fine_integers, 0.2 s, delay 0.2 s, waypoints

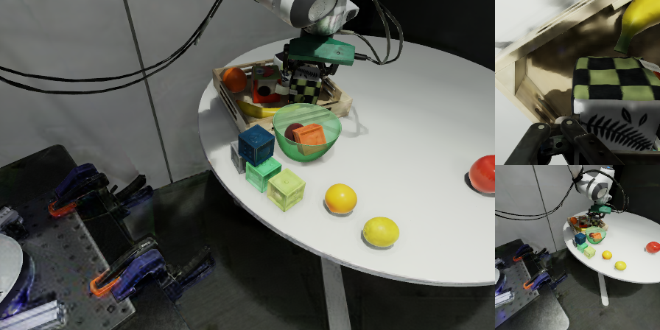R 773 64 79, 16 19 -97, -63 77 5, 68. Camera 158 -384 511, 47 52 -71, 74 -67 1
77338,6367,7898,-9741,27543,1827,6757

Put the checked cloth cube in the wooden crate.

78306,5998,7061,-9701,27247,1418,2844
